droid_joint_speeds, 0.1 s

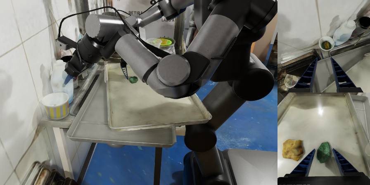R joints -52 -53 62 -56 58 -73 -23, 353 -182 207, -23 63 -74, 94 35 0, 61. L joints -39 41 -18 -106 -143 -77 -112, 533 185 367, 65 -17 -74, -26 -97 0, 43. Camera 190 879 748, 11 -85 -51, -99 -12 0

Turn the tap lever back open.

[0.01, -0.02, 0.00, -0.03, 0.00, 0.02, 0.01, 0.37, 0.00, 0.00, 0.00, 0.00, 0.00, 0.00, 0.00, 0.57]
